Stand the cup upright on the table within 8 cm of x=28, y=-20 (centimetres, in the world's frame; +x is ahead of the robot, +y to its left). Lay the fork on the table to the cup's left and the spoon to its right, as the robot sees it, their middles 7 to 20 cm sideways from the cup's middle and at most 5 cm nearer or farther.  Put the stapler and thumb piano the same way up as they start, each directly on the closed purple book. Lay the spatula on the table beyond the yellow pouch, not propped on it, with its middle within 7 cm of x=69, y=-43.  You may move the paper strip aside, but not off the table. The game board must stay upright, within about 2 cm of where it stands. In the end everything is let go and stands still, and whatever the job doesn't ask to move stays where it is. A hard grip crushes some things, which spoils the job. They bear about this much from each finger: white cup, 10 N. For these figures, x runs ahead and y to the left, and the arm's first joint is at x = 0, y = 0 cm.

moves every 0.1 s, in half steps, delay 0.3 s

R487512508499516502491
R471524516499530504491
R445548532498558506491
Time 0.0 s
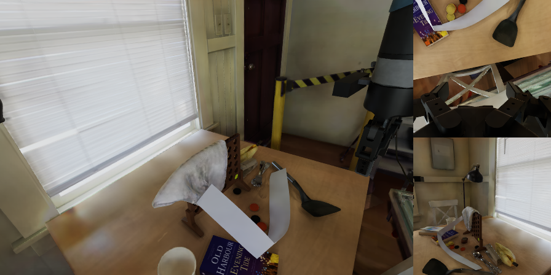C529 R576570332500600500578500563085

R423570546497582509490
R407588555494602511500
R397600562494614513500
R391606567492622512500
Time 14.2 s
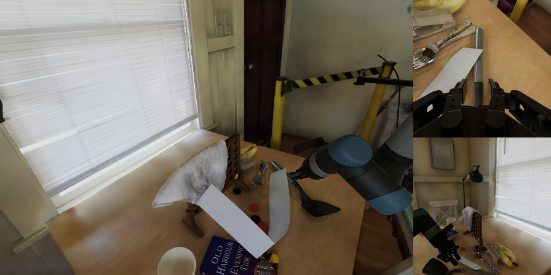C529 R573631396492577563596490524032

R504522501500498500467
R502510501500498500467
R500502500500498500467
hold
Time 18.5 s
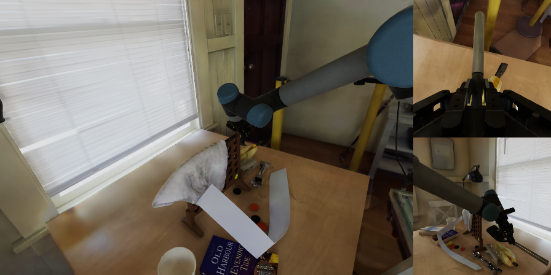C529 R532613459529582549589495455017

R397632436506562483490
R430642438505548485490
R460626457503530491490
R479610474502516494490
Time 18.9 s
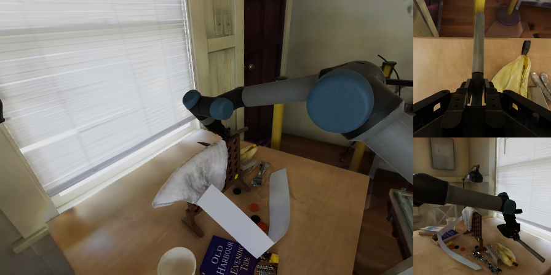C529 R512621463546581537571491430017

R490578486501508496490
R496552492
R499532496501502498515
R501520498501500498515
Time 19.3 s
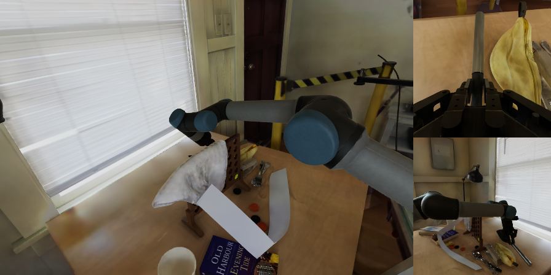C529 R505635457555578530559490420017

R501514498500500500515
R501510498500500500515
R501510498498500499515
R503508499
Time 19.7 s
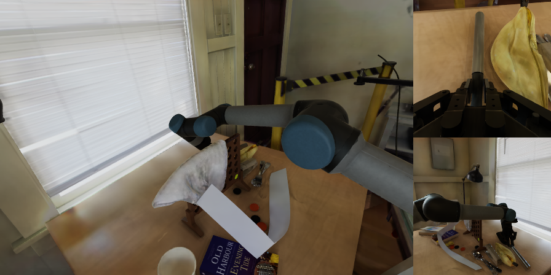C529 R505639456556577530558490419017

R503506499
hold
hold
hold
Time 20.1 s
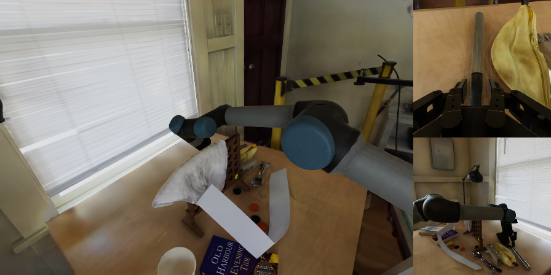C529 R505641456556577530558490419032

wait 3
R499470504
R496442505
R508408488495498509500
R520382471490494518500
R552378427477486537510
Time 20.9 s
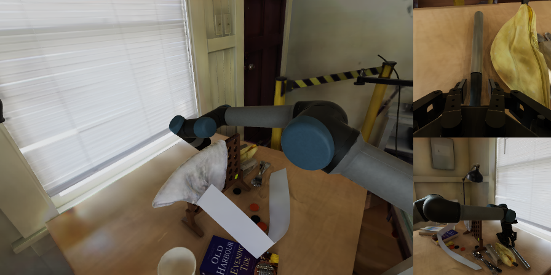C529 R505640456556577529558489419032

R580386388465480554510
R602408355456474568510
R616430330451470576510
R610450337457470572506
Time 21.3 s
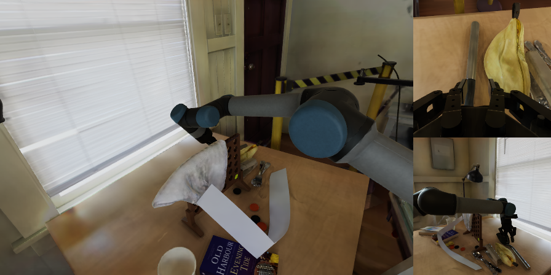C529 R507629453550582527560489421032

R599462350463472566500
R571474391475480549500
R547482429485486531500
R526488460492492518500
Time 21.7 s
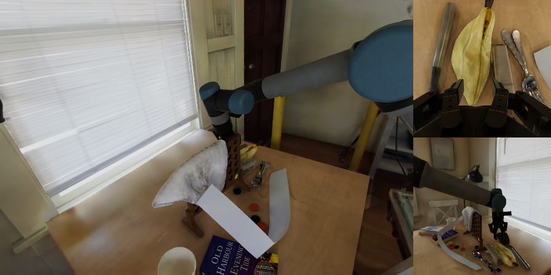C529 R519620435522597513571493430042

R513492479497496509500
R508494490
R504494495
R503494497
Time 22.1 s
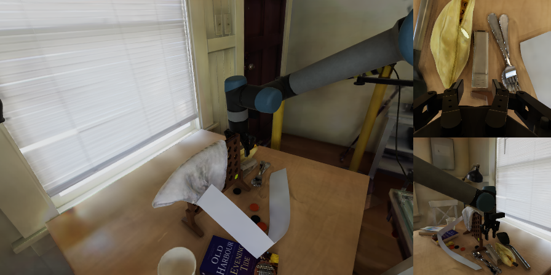C529 R526618425506600505576499435043

R501496498
hold
hold
hold
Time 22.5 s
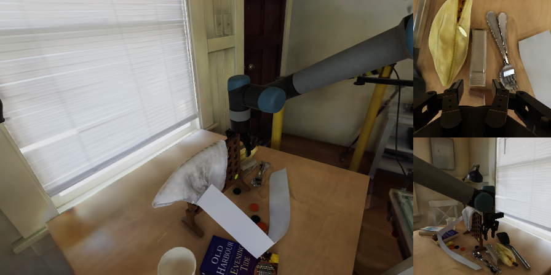C529 R527618424504600505577500436043

hold
R497522501498502499500
R496542501497504501500
R494570500495504503500
R494592500494506504500
R496602499495504503500
R498604499
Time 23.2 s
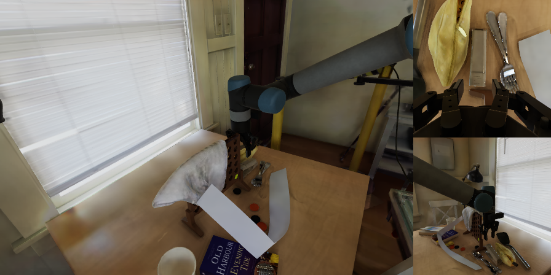C529 R527619424504600505576500435043

R501590498
R501576498
R501556498
R503538499
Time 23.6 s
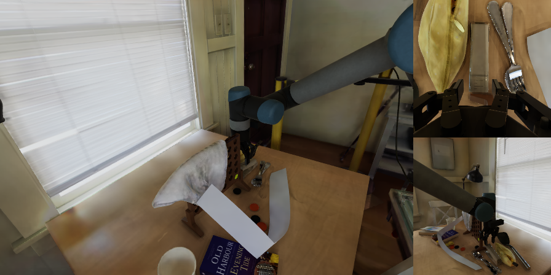C529 R526629424502600503575500434043

R503526499498500499460
R503516499498500499460
R503512499498500499460
R503508499
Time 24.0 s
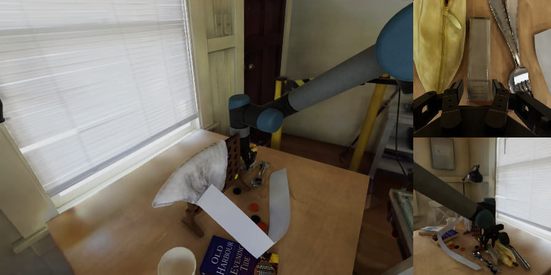C529 R526636424502600503575500434043

R503506499498500499464
R503502499498500499467
R509482492498500499467
R515464486500500500467
